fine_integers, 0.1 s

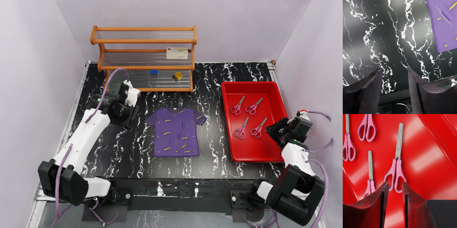R 296 -408 82, 76 -12 -64, -48 -76 -44, 20. L 262 232 174, 38 -12 -92, -31 -95 0, 38. Camera -142 32 947, 51 2 -86, 2 -100 -1
29616,-40765,8209,-24911,9945,-12309,1995,26173,23196,17413,29761,-4738,6197,3797

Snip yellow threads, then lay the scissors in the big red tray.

30489,-38517,14023,-26596,7865,-11322,3253,26173,23196,17413,29757,-4756,6192,3860
